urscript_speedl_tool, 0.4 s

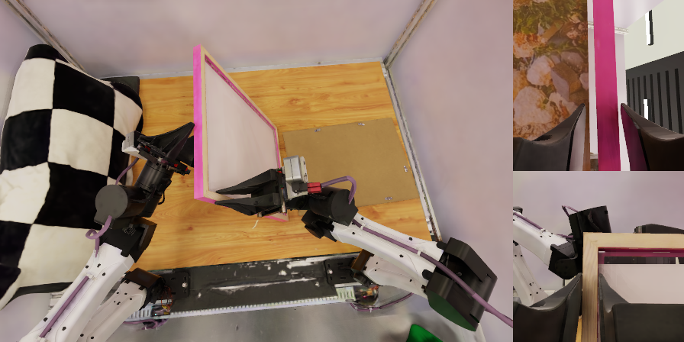R -66 469 106, -87 -49 -7, -8 1 100, 14. L -128 460 236, 45 -23 86, -43 -90 -2, 33. Camera 844, -1 95 32, 100 1 0

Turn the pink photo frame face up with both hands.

speedl(in_tool([0.000, 0.002, -0.001, 0.00, 0.00, 0.00]), a=5) # right
rq_move(255) # right
speedl(in_tool([-0.001, 0.001, -0.001, 0.00, 0.00, 0.00]), a=5) # left
rq_move(255) # left
